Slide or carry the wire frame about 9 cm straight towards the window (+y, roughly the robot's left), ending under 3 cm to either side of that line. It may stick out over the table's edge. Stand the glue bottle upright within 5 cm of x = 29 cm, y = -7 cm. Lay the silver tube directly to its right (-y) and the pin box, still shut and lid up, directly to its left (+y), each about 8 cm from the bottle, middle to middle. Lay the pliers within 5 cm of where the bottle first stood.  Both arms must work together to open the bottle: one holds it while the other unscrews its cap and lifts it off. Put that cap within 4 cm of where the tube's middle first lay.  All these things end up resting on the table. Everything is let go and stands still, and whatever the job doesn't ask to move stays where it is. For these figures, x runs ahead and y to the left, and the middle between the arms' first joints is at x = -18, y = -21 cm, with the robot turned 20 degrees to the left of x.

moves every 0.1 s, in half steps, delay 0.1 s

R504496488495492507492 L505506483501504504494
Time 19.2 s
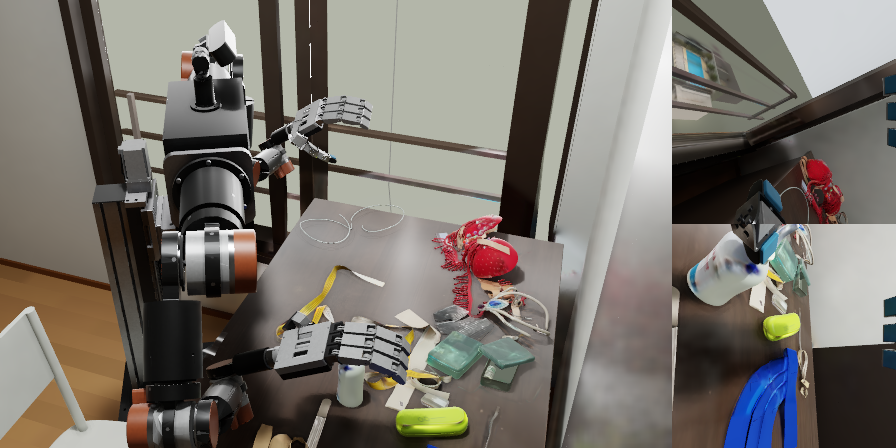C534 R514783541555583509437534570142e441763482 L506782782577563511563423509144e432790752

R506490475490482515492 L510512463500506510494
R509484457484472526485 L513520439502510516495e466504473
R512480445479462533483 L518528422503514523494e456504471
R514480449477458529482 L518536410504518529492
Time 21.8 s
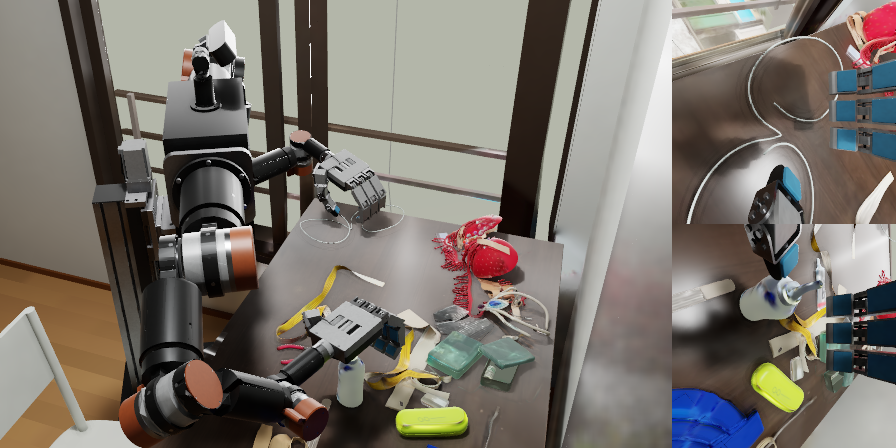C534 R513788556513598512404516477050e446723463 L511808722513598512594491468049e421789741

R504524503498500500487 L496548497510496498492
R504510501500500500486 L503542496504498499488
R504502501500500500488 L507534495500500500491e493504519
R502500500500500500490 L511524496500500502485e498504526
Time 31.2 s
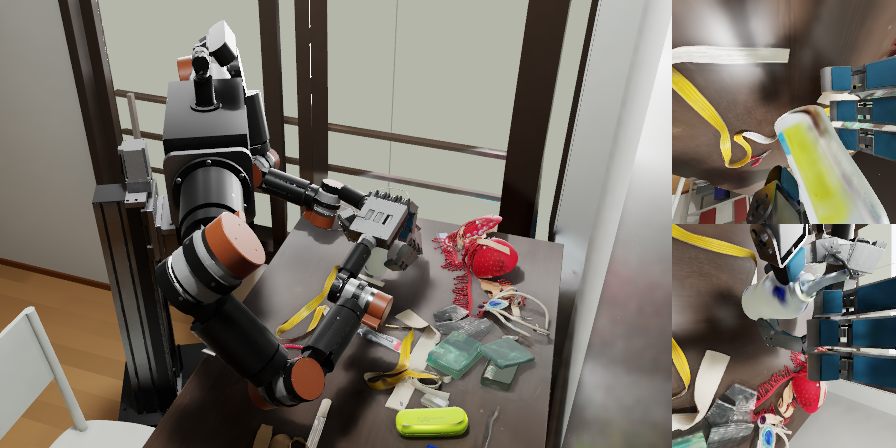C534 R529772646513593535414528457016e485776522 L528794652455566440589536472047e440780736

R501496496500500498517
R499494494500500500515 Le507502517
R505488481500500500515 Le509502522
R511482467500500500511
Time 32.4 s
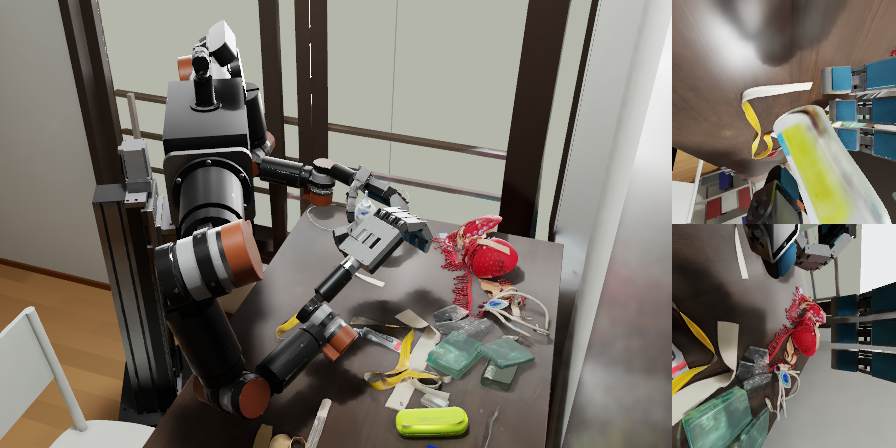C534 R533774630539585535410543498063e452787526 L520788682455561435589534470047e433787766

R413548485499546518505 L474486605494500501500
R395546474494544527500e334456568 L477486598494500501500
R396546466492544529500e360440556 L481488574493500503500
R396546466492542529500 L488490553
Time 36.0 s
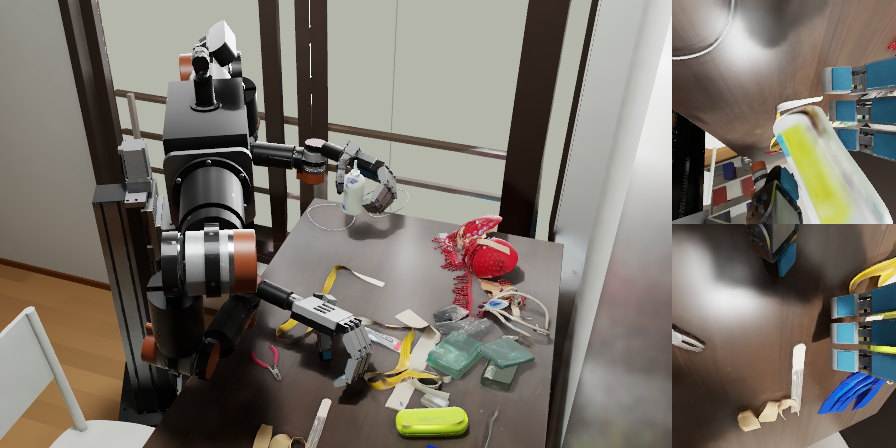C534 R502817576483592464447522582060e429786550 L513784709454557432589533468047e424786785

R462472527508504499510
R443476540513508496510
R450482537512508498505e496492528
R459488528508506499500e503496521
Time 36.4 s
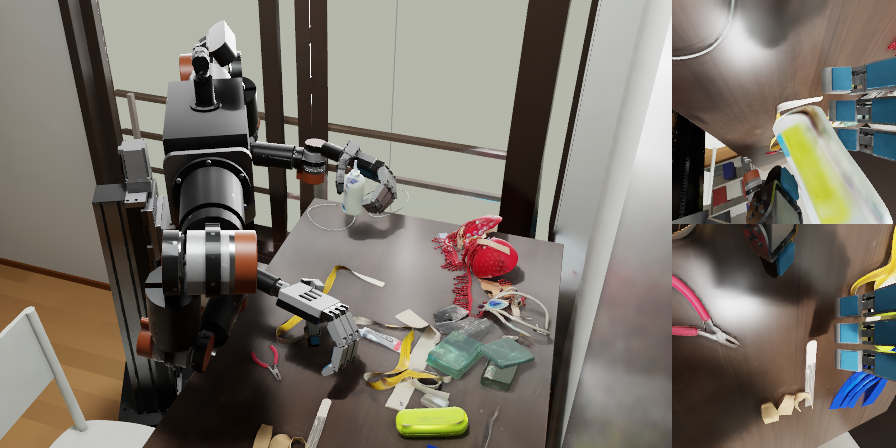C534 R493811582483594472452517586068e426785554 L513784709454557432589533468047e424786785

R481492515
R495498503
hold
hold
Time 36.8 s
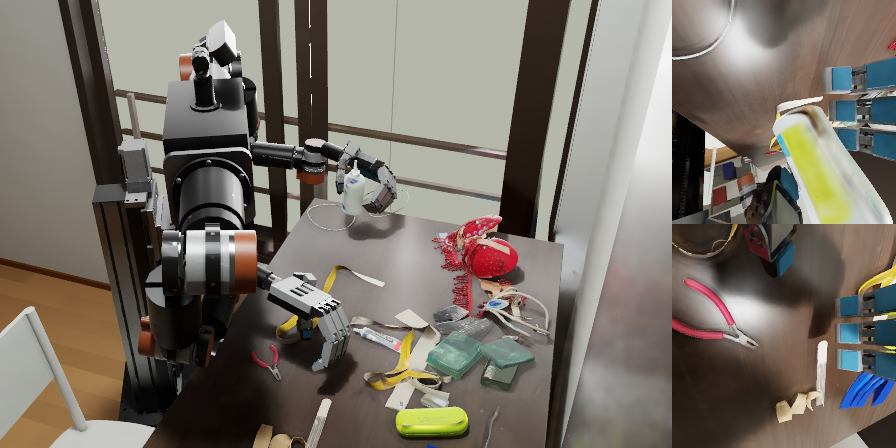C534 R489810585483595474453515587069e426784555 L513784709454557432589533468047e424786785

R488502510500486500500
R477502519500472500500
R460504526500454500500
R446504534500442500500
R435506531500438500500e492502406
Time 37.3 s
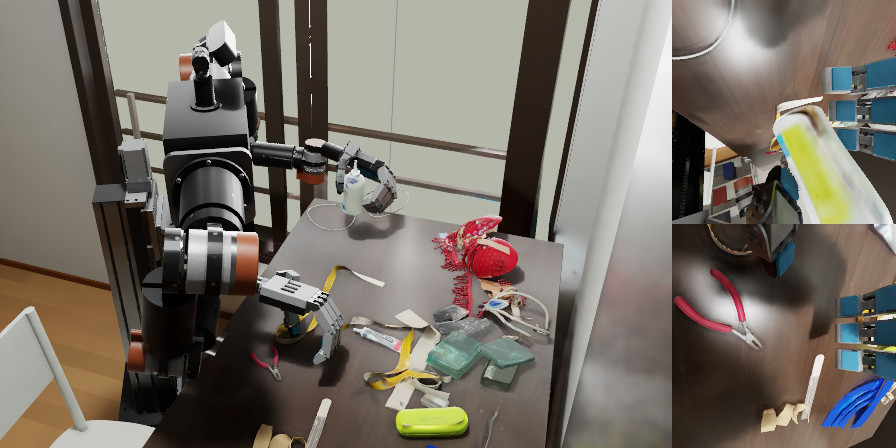C534 R483810590491595471431515571069e422785545 L513784709454557432589533468047e424786785

R427506529500436500500e501498401
R419506524498436500500
R414506519498436502500
R436508496498438502500
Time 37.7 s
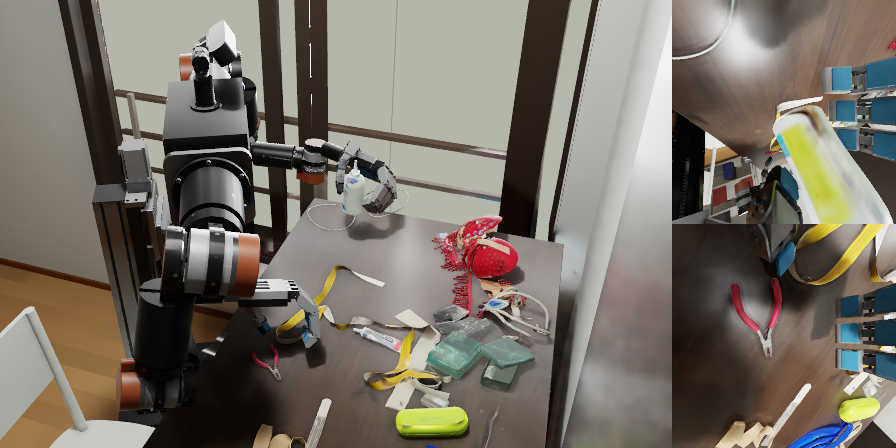C534 R466811597506595470405515528069e423783522 L513784709454557432589533468047e424786785

R457506475500438500500
R486506447498438500500
R509508427496440497500e532370319
R516506438496454497500e479362357
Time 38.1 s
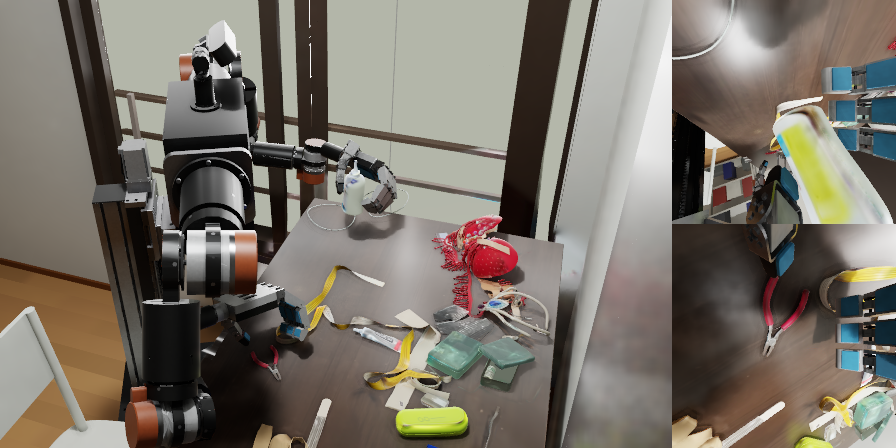C534 R458812592519596478403514480070e435773495 L513784709454557432589533468047e424786785

R513510441492466499500e493394412
R509504469496484497500
R506502489
hold
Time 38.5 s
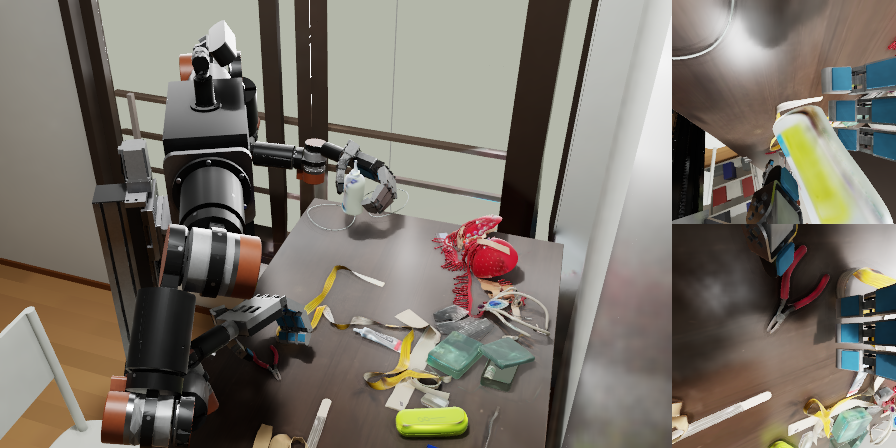C534 R460813583524595480409515460070e433755476 L513784709454557432589533468047e424786785

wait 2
R498512500502508500500
R496526497504514501500
R496530499504510503500
R498528502502506502500
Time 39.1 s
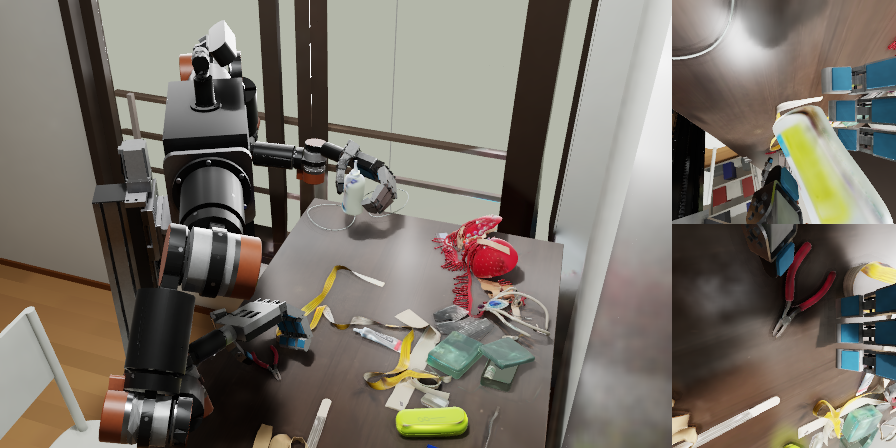C534 R460817583522595480407515467070e431757478 L513784709454557432589533468047e424786785

R505518507500502500484
R510510512500500500484e488508510
R511506510500500500495e487506508
R507506505500500500494
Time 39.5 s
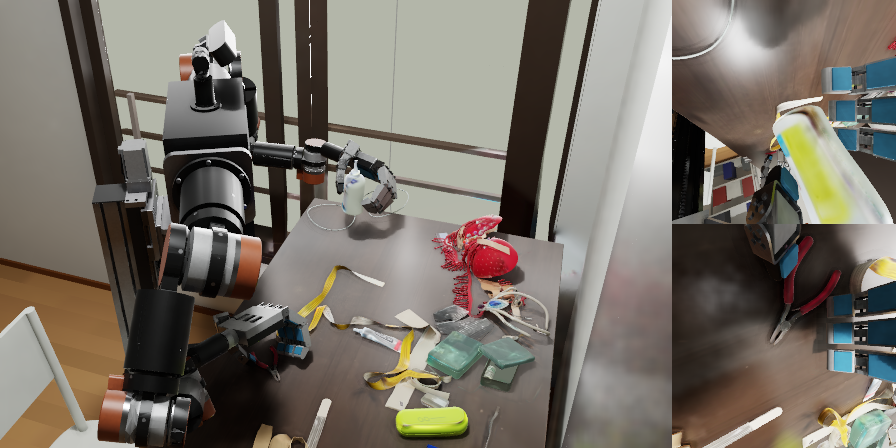C534 R461820584521596480406515468051e429759481 L513784709454557432589533468047e424786785

R504504503500500498483
R502500502500500498487
hold
hold
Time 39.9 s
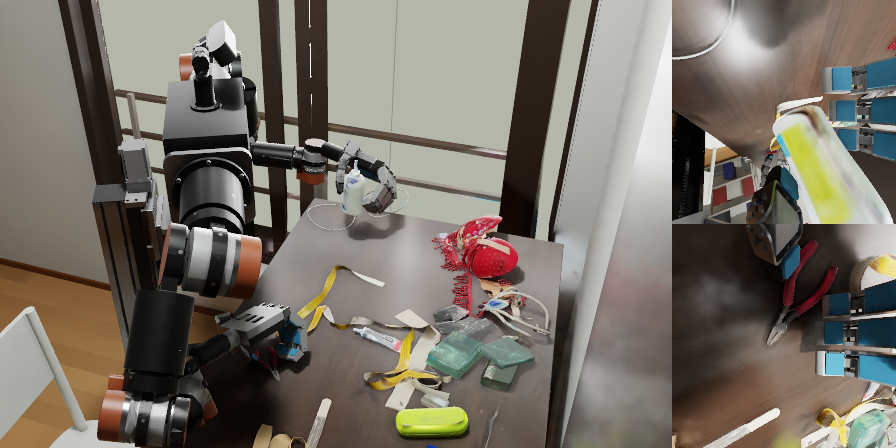C534 R462821585522596481406515468033e429760481 L513784709454557432589533468047e424786785

hold
hold
R502494498
R502486498
R513472492
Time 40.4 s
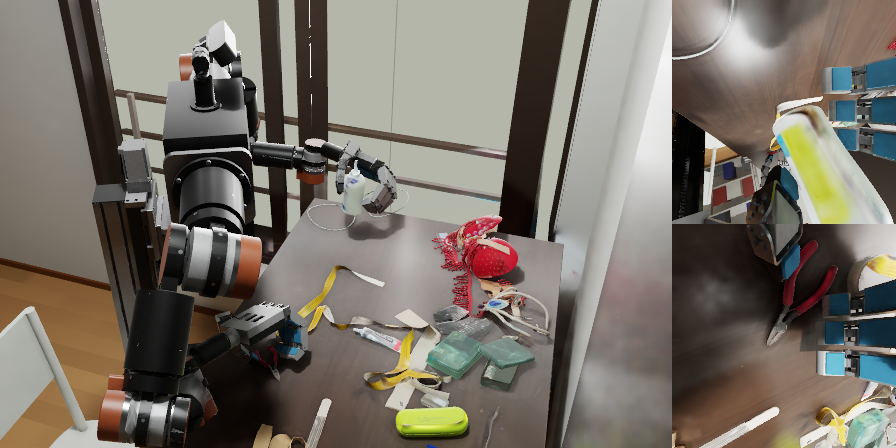C534 R462820585522596481406515468034e429759481 L513784709454557432589533468047e424786785

R524460486
R524462486e495472481
R522468487e490474484
R511484492
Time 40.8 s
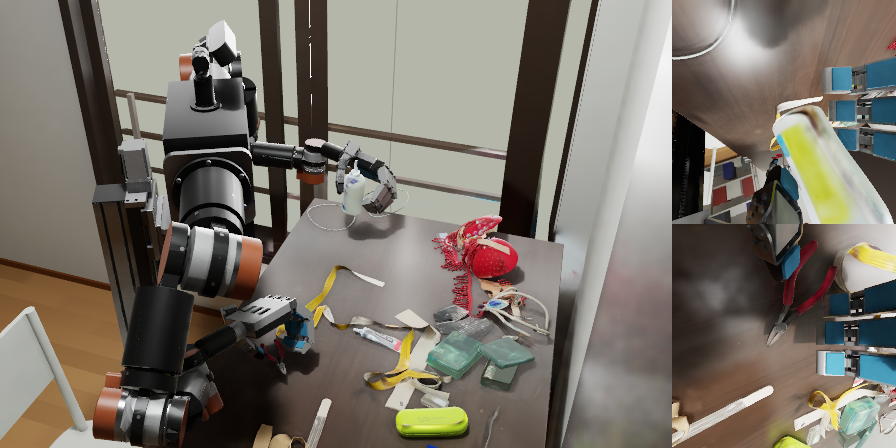C534 R466812582522596481407515468034e429755477 L513784709454557432589533468047e424786785

R502498498
hold
hold
R519500485500504500500
R539500470500508500500
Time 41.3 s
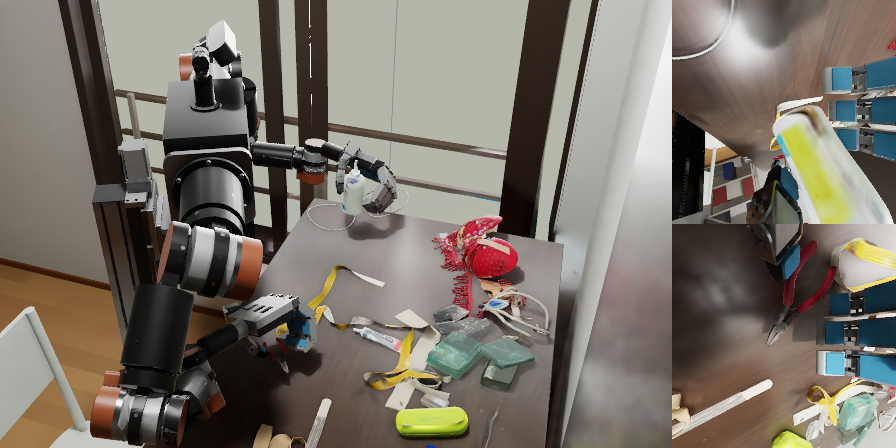C534 R468811581522596481406515469034e429753476 L513784709454557432589533468047e424786785

R562498453500512500500
R580498439500516500500
R587498434498518500500
R589498435498518500500e509470483
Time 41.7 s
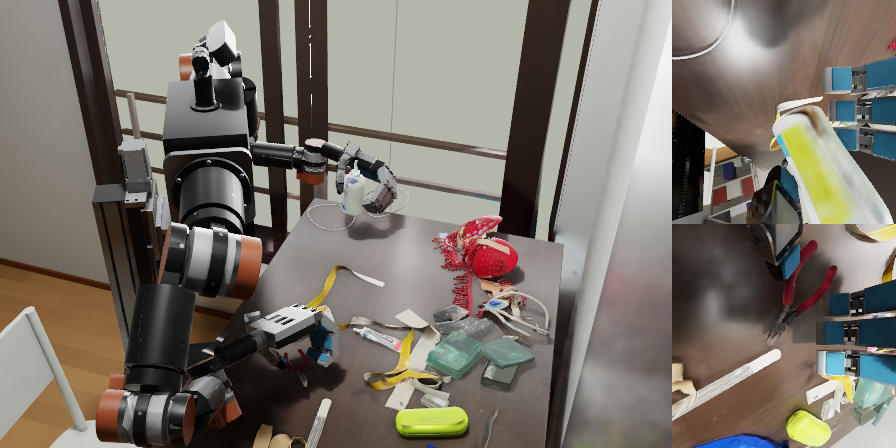C534 R482811570519596479403514479034e433748472 L513784709454557432589533468047e424786785

R594498452498522498500e496500499
R598498468498528498500
R586498479502536500500
R578498481502544500500
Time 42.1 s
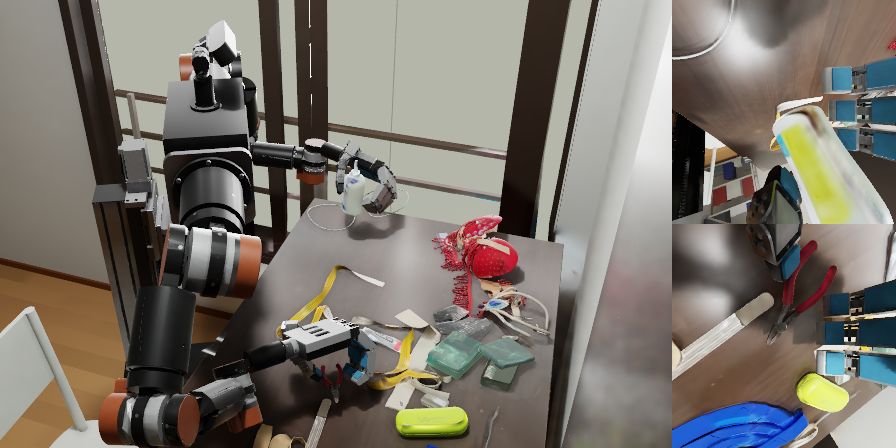C534 R503811560515595474401515499034e433750473 L513784709454557432589533468047e424786785

R546508477502538500500
R519518470504532501500
R507532481502520500500e471528532
R501542496500506500500e483518522
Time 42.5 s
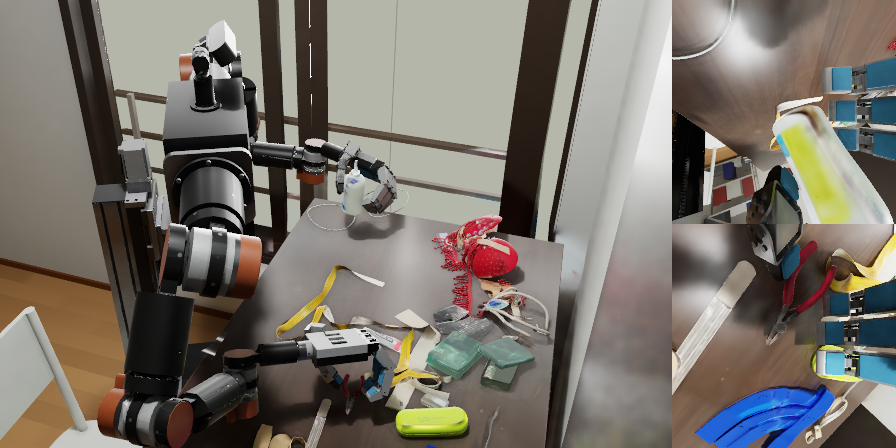C534 R512813554508596472404515525034e427761482 L513784709454557432589533468047e424786785

R499536496
R500524498
R496510499500500500527
R492500499500500500527
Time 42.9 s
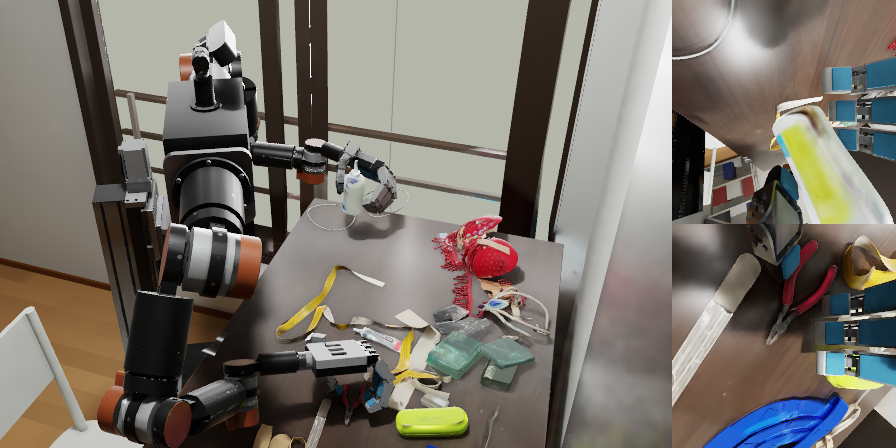C534 R512820554507596471405515527040e425764485 L513784709454557432589533468047e424786785

R492494497500500500520
R492488497500500500512
R496494497500500500505
R498500500
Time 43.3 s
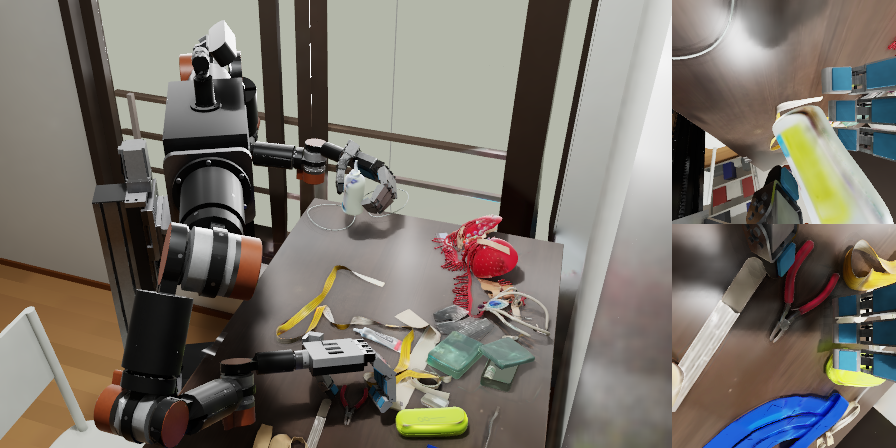C534 R511819553507596472405515527064e424763484 L513784709454557432589533468047e424786785

hold
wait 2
R502484500
R504470501
R528464502498498500500
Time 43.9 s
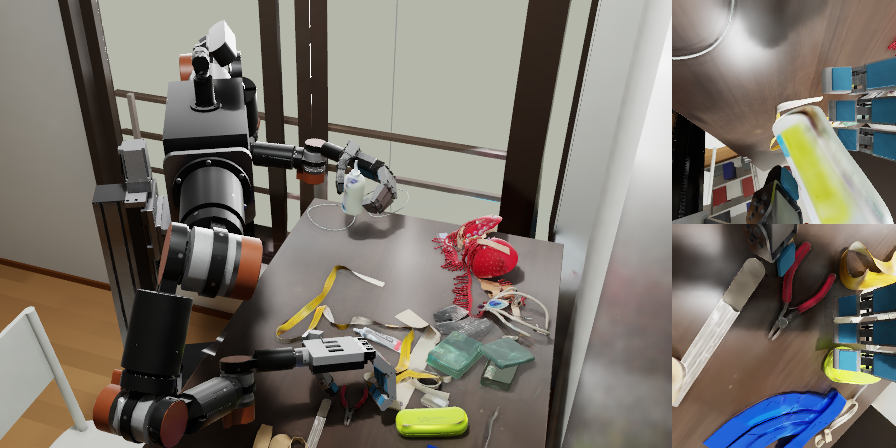C534 R511816553507596471405515527064e425763484 L513784709454557432589533468047e424786785

R550460502498496498500
R580468504499496496510
R602478505495494495510e554536518
R610482507493492491500
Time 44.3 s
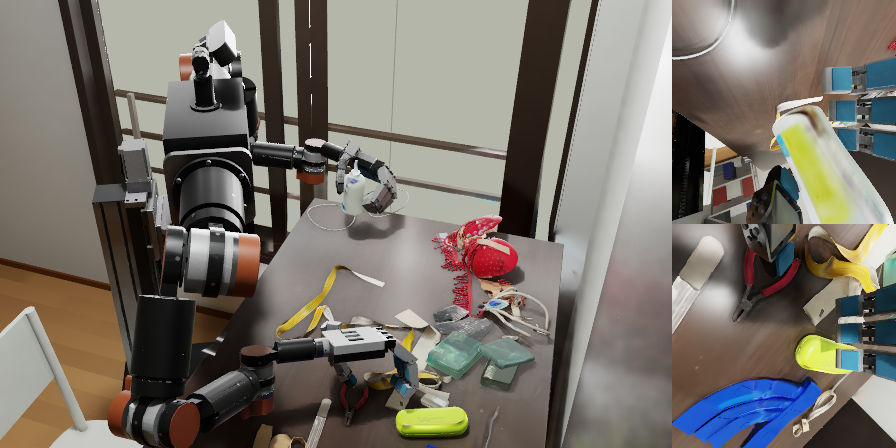C534 R524810554509595469404517523071e431765485 L513784709454557432589533468047e424786785

R612486507493490491500
R612490509491488491500
R610494509488486488500
R586496507489486490500
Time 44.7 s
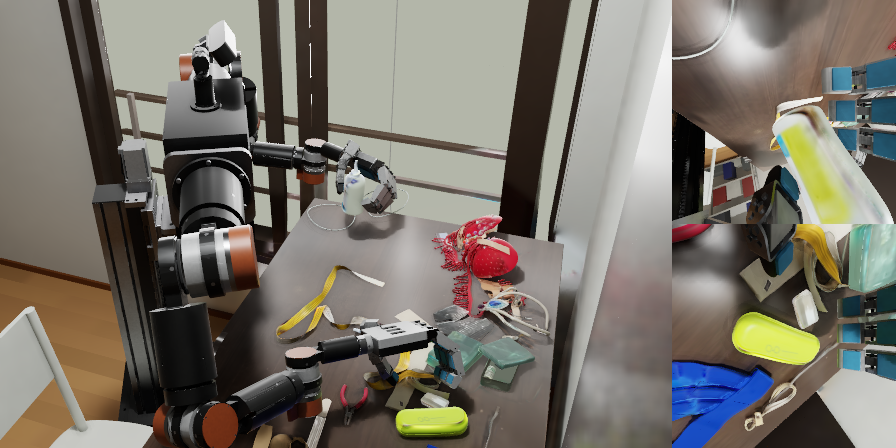C534 R548808556518591464404524513073e447770488 L513784709454557432589533468047e424786785

R562496505491490493500
R532498503495496495500
R506498501
hold
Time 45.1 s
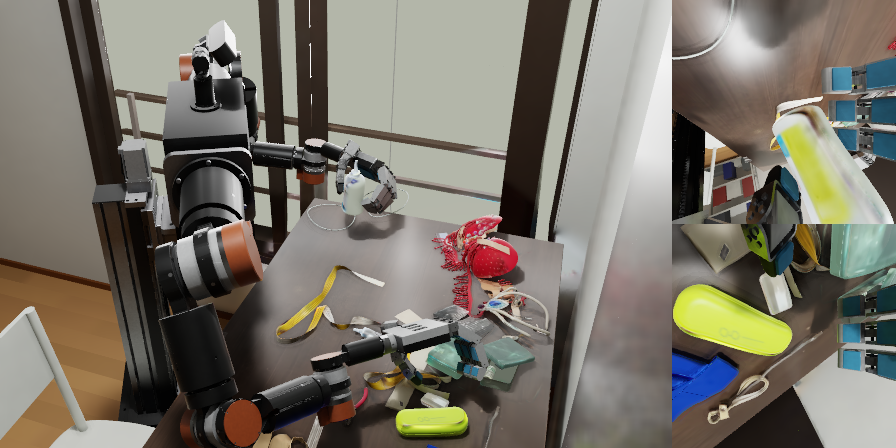C534 R559808557525589461405529506073e456770489 L513784709454557432589533468047e424786785

hold
R498510502505492497496
R496516501507488497500
R499524492503484492500
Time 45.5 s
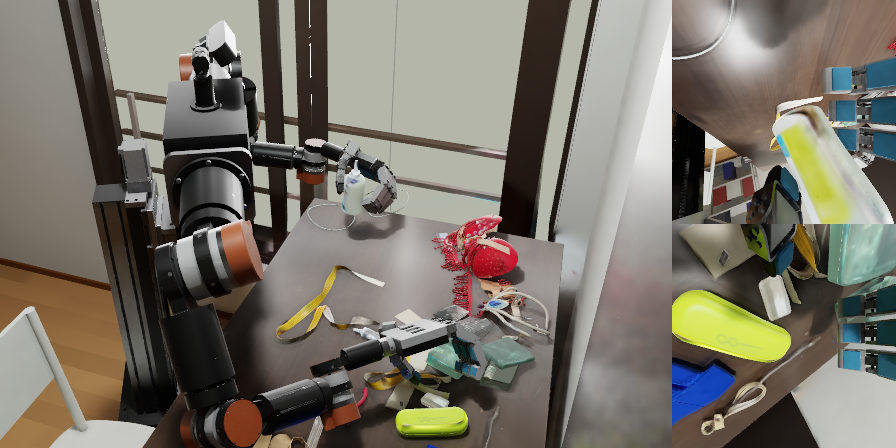C534 R558809558527590465405530503072e457768487 L513784709454557432589533468047e424786785

R496536497507482493500
R500542490503486494500
R506528489501494496500
R509514483
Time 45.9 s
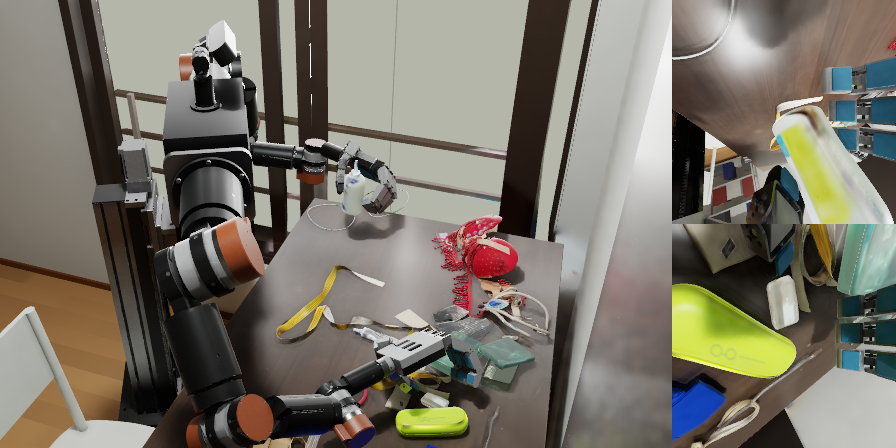C534 R558816557534590473406534494072e463761483 L513784709454557432589533468047e424786785

R509506479
R512502475
R514500476
R515500478
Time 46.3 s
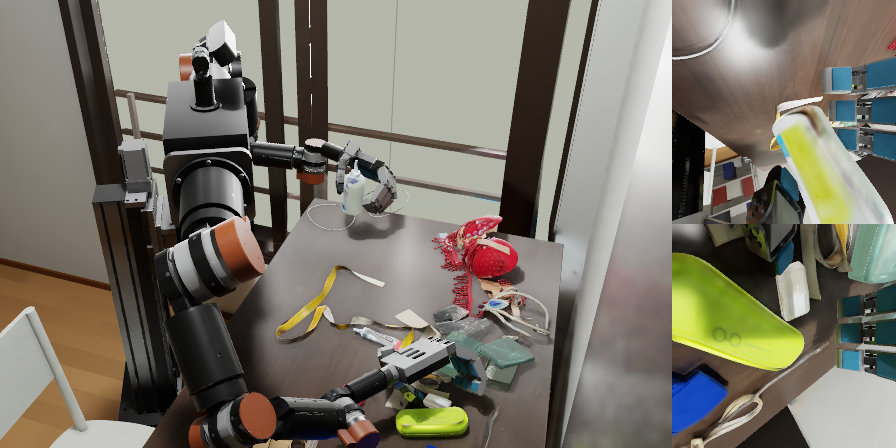C534 R560818552534590473406534494072e464760482 L513784709454557432589533468047e424786785

R520500485
R524498491
R515498496
R506498499
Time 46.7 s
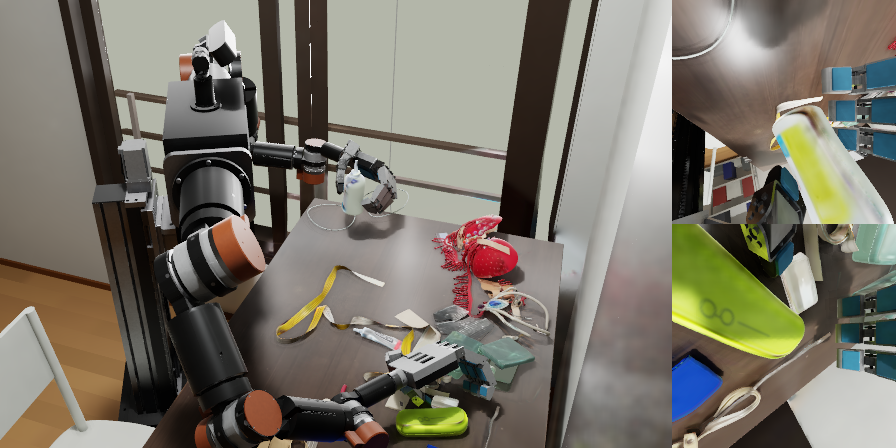C534 R564818550534590473406534494072e466758481 L513784709454557432589533468047e424786785

R496494497487506508500
R491490495475512516500
R492488499477514517500
R498490500484514512500
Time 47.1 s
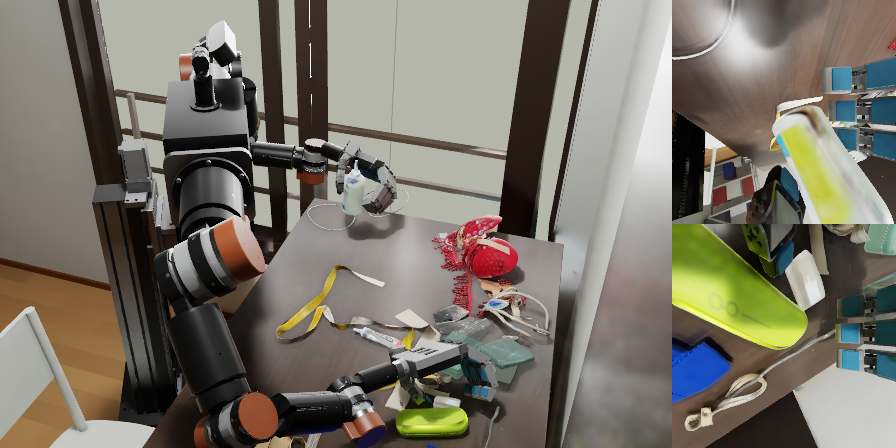C534 R564816548526587457404527496072e464761482 L513784709454557432589533468047e424786785

R493496505490508513500
R491502507497502510500e501506506
R493504507e509490493
hold
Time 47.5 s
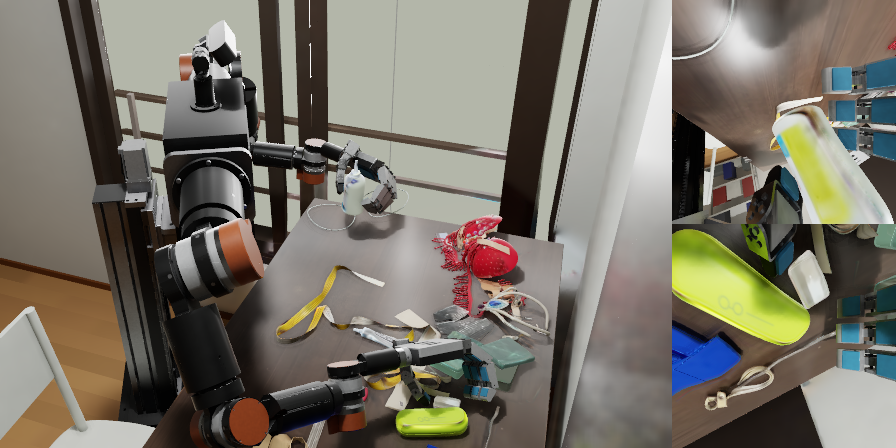C534 R563815548518585450402520499072e460769488 L513784709454557432589533468047e424786785

hold
hold
R500496500496512499500
R500494502490522498500
R495508509491522503500
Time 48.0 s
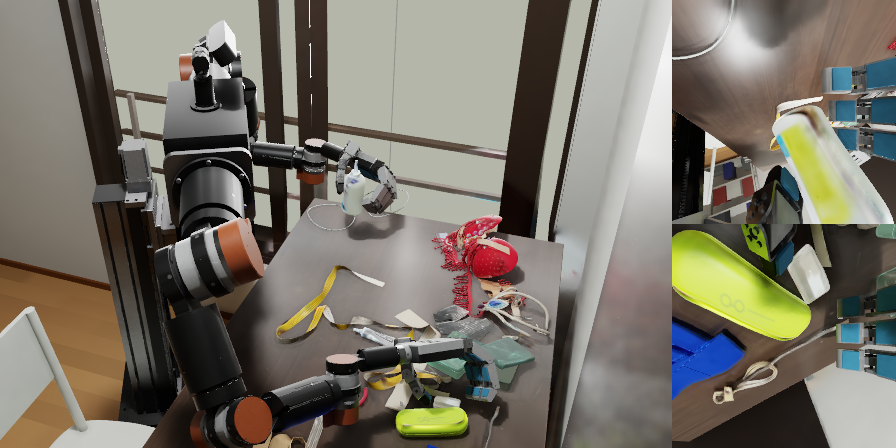C534 R564814547515583446402521505072e462769489 L513784709454557432589533468046e424786785

R498514510494520501500
R498516510498510500500
R499518506
R504516501500500500488
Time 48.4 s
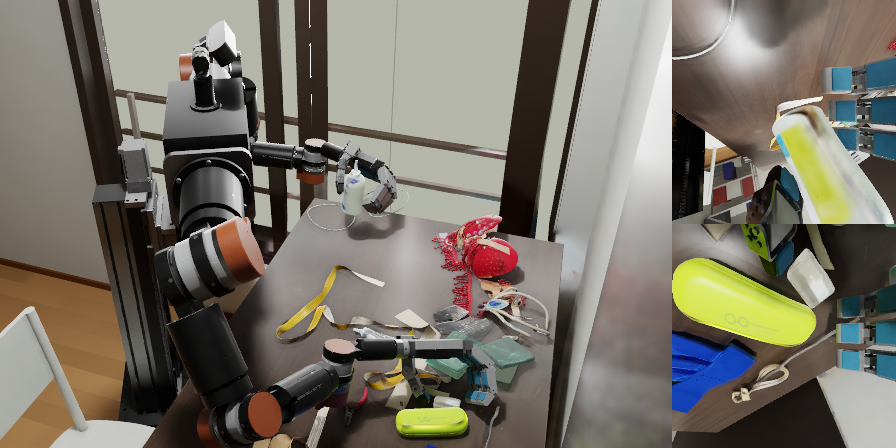C534 R563817549508580441403521515072e465772494 L513784709454557432589533468046e424786785

R508512501500500500488
R506506501500500500488
R502500500500500500486
hold
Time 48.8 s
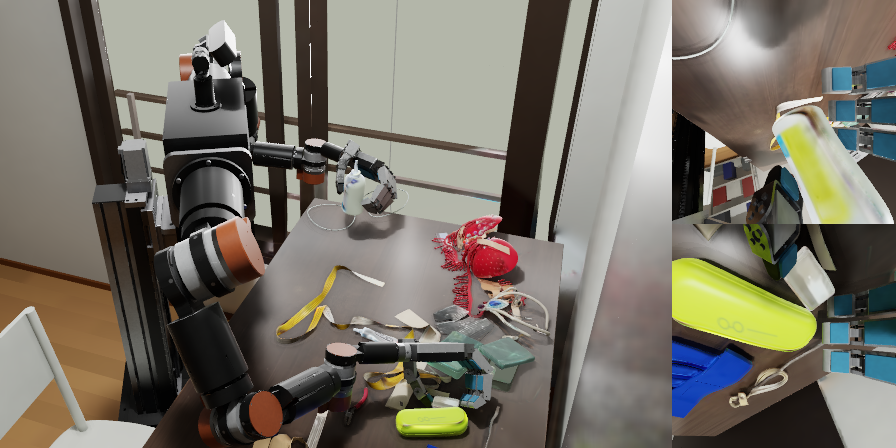C534 R564819549508580441403521515045e465772495 L513784709454557432589533468046e424786785

hold
hold
hold
R498496502
R498492502
